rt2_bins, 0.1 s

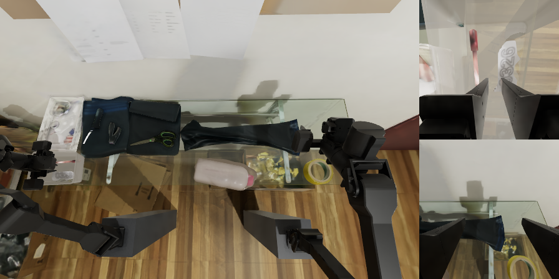R 350 -349 285, 77 1 -64, 0 -100 -1, 85. L 268 628 52, 1 -9 -100, -100 -4 -1, 17. Camera 135 -37 861, 30 2 -95, 0 -100 -2

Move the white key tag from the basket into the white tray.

0 128 128 128 128 128 128 3 127 128 128 130 128 128 200
